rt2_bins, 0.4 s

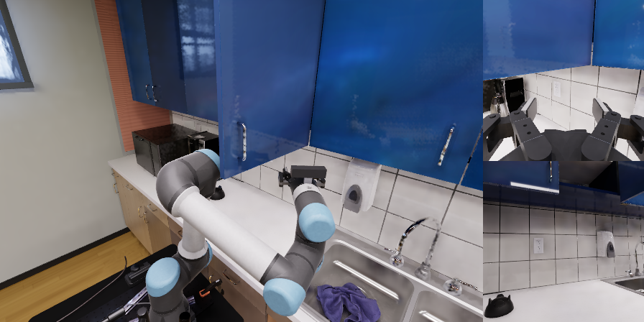R 405 -252 536, 75 66 0, 66 -75 0, 70. Camera -235 -624 872, 65 65 -38, 71 -71 0

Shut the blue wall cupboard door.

0 115 127 151 129 128 134 46
